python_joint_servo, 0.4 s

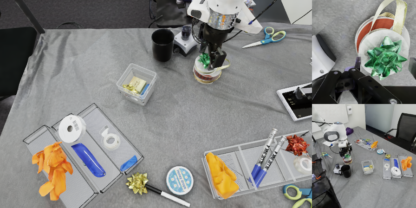R joints -21 16 6 -143 -6 159 65, 453 -115 87, -1 -1 -100, 97 26 -1, 77. Camera 908 -279 634, -46 -2 -89, 0 100 -2
arm.servo_j([-0.372, 0.274, 0.110, -2.501, -0.112, 2.775, 1.139])
arm.gripper.move(0.077)

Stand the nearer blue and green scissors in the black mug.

arm.servo_j([-0.380, 0.139, 0.142, -2.539, -0.094, 2.682, 1.053])
arm.gripper.move(0.076)
